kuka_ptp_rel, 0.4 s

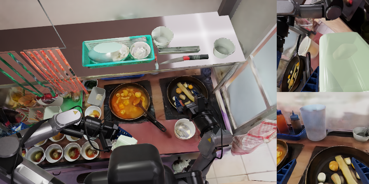R joints -8 -13 -42 -134 123 -78 65, 434 -312 148, 91 27 -31, 27 -96 -5, 101. L joints 89 142 82 -118 -1 -43 70, 245 -2 145, -28 -89 -36, -53 46 -71, 9. Camera 49 -47 1089, 41 -2 -91, -9 -100 -2

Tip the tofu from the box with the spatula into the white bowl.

R: GRIP(101.0)
L: PTP_REL {A1 8.43, A2 -1.04, A3 2.84, A4 1.44, A5 6.11, A6 -1.77, A7 7.24}
L: GRIP(1.7)
